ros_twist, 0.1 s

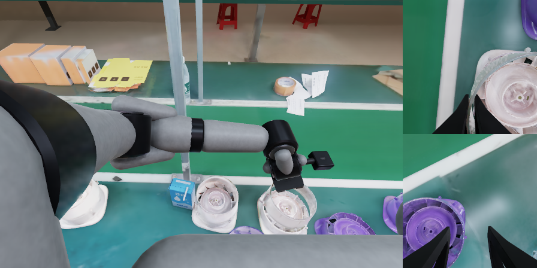R 275 -626 164, 39 -38 -84, -53 -84 13, 39. L 366 -184 108, 16 -40 -90, -99 -8 -14, 6. Base. Camera 66 60 614, 69 0 -72, 0 -100 0

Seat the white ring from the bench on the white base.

right_twist: {linear: {x: 0.000, y: 0.000, z: 0.000}, angular: {x: 0.00, y: 0.00, z: 0.00}}
right_gripper: {position: 0.040}
left_twist: {linear: {x: -0.002, y: -0.017, z: 0.006}, angular: {x: -0.03, y: 0.00, z: -0.01}}
left_gripper: {position: 0.000}
cmd_vel: {linear: {x: 0.000, y: 0.000}, angular: {z: 0.00}}
